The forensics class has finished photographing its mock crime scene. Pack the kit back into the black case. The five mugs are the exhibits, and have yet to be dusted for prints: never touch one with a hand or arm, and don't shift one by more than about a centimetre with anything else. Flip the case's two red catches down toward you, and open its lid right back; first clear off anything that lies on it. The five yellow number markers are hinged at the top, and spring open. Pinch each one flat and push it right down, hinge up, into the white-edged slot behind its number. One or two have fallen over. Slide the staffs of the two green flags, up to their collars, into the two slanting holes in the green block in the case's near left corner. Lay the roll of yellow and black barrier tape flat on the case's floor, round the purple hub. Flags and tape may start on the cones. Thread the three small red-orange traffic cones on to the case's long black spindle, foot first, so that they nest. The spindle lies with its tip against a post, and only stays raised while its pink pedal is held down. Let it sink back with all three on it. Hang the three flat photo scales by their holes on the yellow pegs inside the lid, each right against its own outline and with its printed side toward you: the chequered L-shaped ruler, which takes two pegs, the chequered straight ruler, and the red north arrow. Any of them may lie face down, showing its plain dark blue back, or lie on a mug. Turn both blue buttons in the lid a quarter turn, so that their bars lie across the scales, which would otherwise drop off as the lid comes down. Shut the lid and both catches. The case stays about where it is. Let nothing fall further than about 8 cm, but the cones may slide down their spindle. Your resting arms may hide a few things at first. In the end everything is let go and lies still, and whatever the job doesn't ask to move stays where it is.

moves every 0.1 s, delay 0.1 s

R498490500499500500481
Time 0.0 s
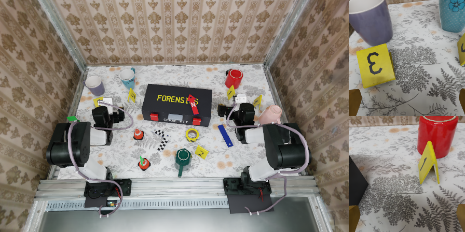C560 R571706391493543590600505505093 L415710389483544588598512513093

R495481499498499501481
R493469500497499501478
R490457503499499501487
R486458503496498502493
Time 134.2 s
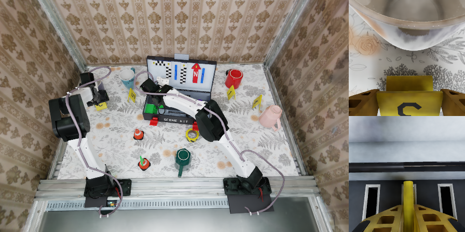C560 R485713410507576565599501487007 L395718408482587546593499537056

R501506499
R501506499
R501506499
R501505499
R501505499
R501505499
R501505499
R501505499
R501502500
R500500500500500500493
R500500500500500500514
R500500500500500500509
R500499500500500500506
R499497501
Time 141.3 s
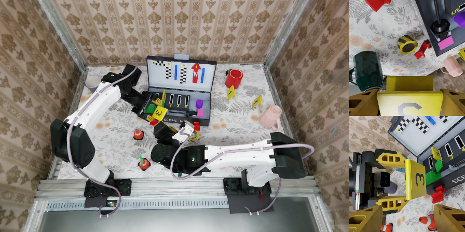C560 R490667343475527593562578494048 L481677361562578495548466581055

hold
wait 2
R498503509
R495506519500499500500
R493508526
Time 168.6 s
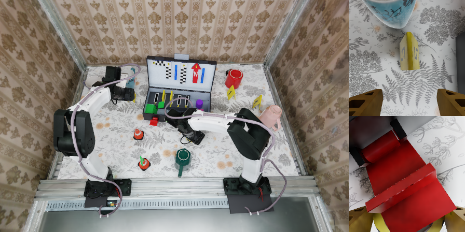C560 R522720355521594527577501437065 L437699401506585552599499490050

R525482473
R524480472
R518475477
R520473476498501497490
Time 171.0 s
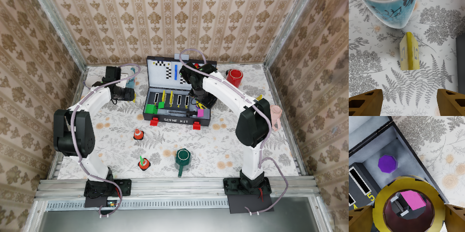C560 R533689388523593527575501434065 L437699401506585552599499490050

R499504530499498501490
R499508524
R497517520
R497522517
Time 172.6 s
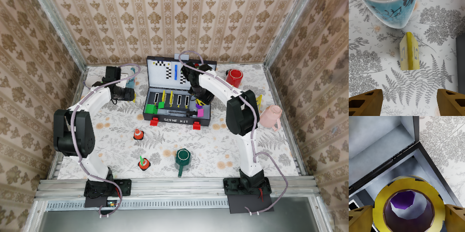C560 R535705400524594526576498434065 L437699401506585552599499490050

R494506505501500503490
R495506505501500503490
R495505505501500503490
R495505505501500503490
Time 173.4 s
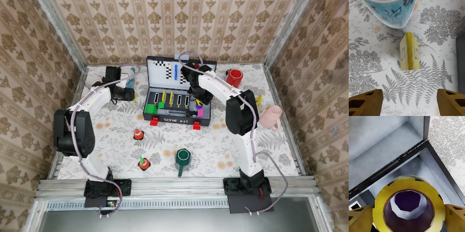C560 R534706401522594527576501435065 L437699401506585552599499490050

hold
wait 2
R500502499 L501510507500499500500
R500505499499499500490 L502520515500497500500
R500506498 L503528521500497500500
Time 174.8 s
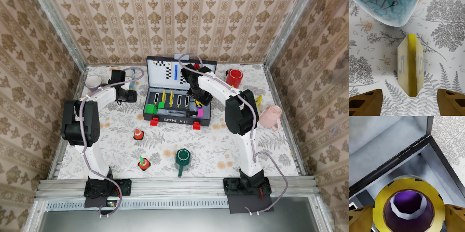C560 R534709401522594526576500435065 L438712407504587550600499493050

L501505517504498500500
L502506518504499500500
L502507518503499500500
L501506516503499501500
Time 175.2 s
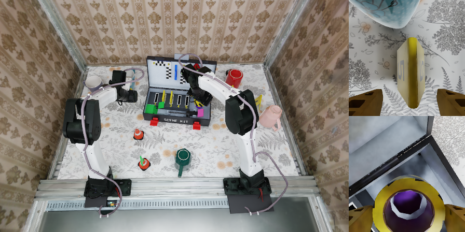C560 R534709401522594526576500435065 L438714408504586550600499493050

L501503514503499501500
L501501512503499501500
L501501512503499501500
L501501511503499501500
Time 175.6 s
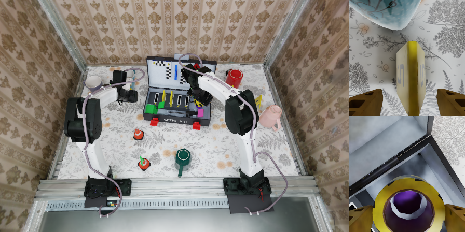C560 R534709401522594526576500435065 L438714409504586551600499493050

L501501511
L501501509
L501500506
L500500503
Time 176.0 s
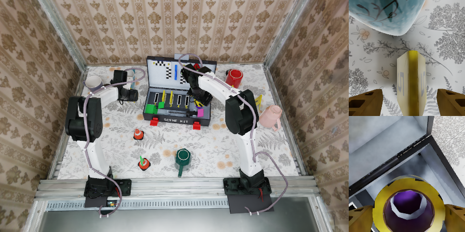C560 R534709401522594526576500435065 L438715412503585552600500494050

hold
hold
hold
hold
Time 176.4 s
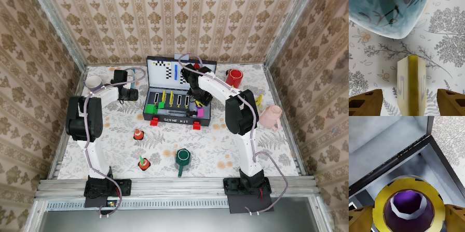C560 R534709401522594526576500435065 L438714412503585553600500494050

R499501500 L500501500499500499460
R499502500502500501490 L500500500499500499460
R499502500 L500500499499500500470
L500502497499500500489
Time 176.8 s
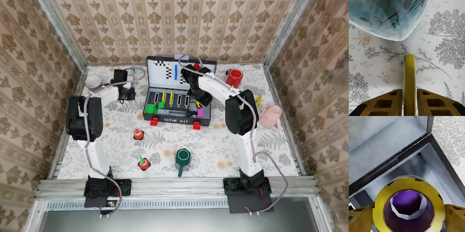C560 R534711401521594526576501435065 L438714413503584554600500494008

R499494502 L500502497499500500493
R499493501 L500502497499500500494
R500493500 L500502497499500500494
R500493500 L500502497
R500496500 L500502497
R500499500 L500502497
R500502501 L500502497
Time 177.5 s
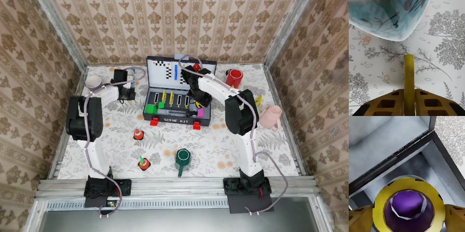C560 R533711401521594526576501435065 L438714413503584554600500495007

R500505501 L500502497
R500507500 L500502497
R500508500 L500502497
R500505501 L500502497
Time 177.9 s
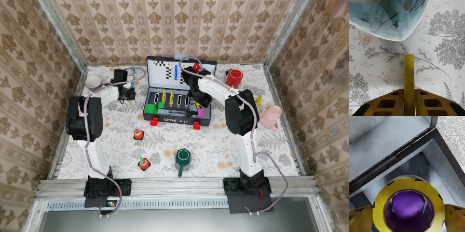C560 R533713401521594527576502435065 L438714413503584554600500495007

R499503501 L500502497
R500502500 L500502498
L500502498
L500502498
R500502500 L500502498
L500502498
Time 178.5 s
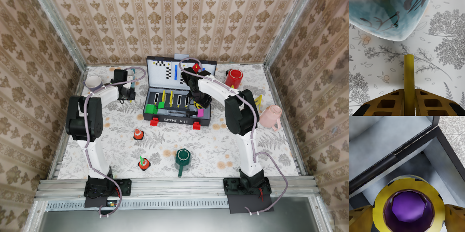C560 R533713401520594527576502435065 L438714413503584553600500495007

L500502498
L500502498
L500502498
L500502498
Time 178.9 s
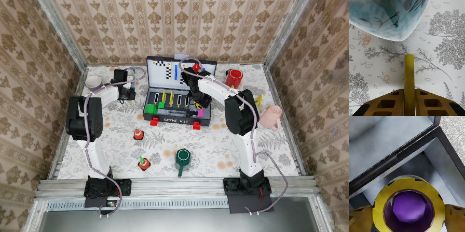C560 R533713401520594528576503435065 L438714413503584554600500495007

L500502497
L500502497
R501501500499500499514 L500502497
R501501500499500499505 L500501498
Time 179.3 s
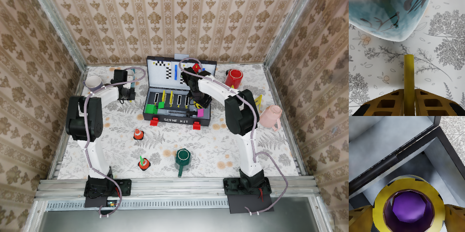C560 R533713401520594528576503435068 L438714413503584554600500495008

L500501498
R503502498 L500501498
R503502498 L500501498
R503502498 L500501498
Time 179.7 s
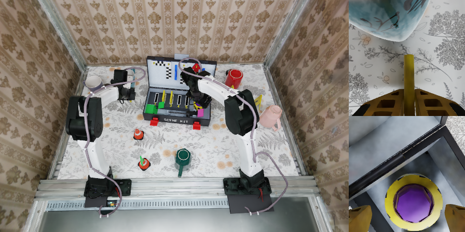C560 R533713401520594529577503436070 L438714413503584554600500495008

R502501499 L500501498
L500501498
L500501498
L500489499
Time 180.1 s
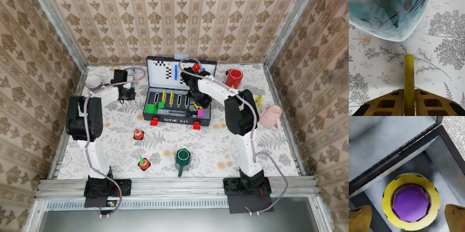C560 R533713401520594528576503436070 L438714413503584554600500495008

L500478499
R500491501 L501465498
R500481502 L502453499
R499470502501500501500 L511444501
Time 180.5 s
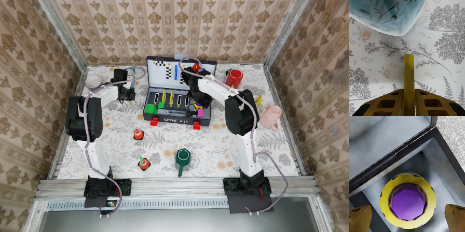C560 R533710401521594527576502435070 L438713409502588547600500494008

R500464499 L520436507506500499494
R504468494500498501500 L528430510510500498494
R508472489500496501500 L531429511511500498494
R508475488500496501500 L525435510511498499494
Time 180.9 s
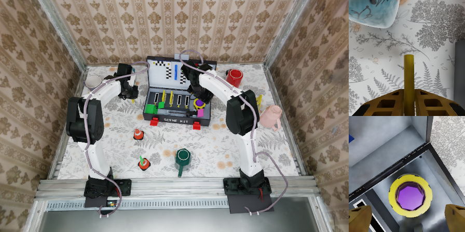C560 R534704401522594526576500435070 L447704406504590543600499491008

R511472485501494503500 L526441509511498499494
R515473481501492503500 L529445507511497499494
R517477478500490503500 L532447507511498499494
R516480482500489504500 L537449507512498498494
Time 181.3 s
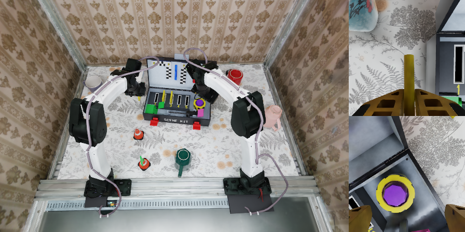C560 R541698397522594526579498438070 L457697404504591542599500490008

R513484487500487505500 L539453508512497498494
R512486489501486506500 L539459507511497498494
R505489494502489506500 L527465510510496498494
R507489499503487507500 L527473511509496498494
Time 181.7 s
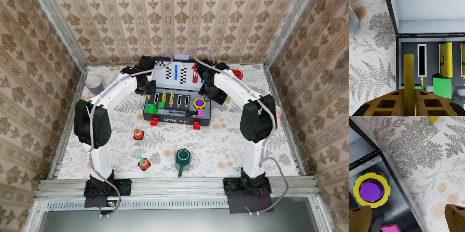C560 R549696392521595523583495445070 L471689401506589545599500487008

R509490506505484507500 L531480511508496498494
R516491507505482507500 L539483510508497499494
R510490508506485507500 L532484511508498498494
R508490513507483507487 L533484510508497498494
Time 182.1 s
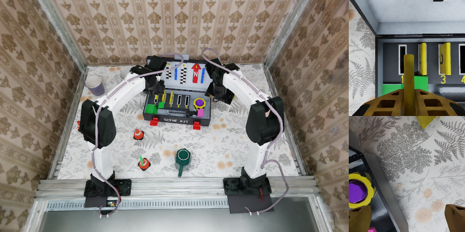C560 R557696392517596522588495453070 L481688398505589545599501487008

R508492517508481507487 L533484511509496498494
R512494519508479507494 L540484512510496498494
R508492517508483507500 L533485512509497497494
R508491520509482506500 L535486510508498497494
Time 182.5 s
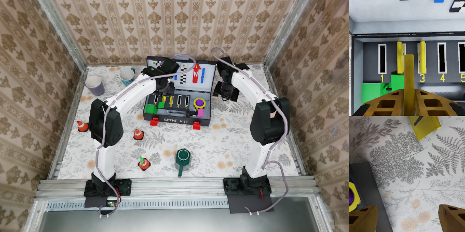C560 R565697395513597523593496465057 L492689396505589545599501486008

R508491523511479506500 L535485511509497497494
R511493526511478506500 L539484511509497497494
R518495529512476504493 L542486509509498497494
R521498532513474503493 L543488506509498497494
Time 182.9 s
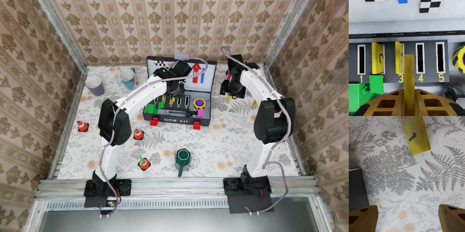C560 R573697399508596527598498478055 L503689395506588547599501486008

R511499529512477503500 L530488509508497497494
R507501529512478502500 L523493513508497497494
R506505529511478502500 L519497517508496497494
R503505527511481502500 L517505522508497497494
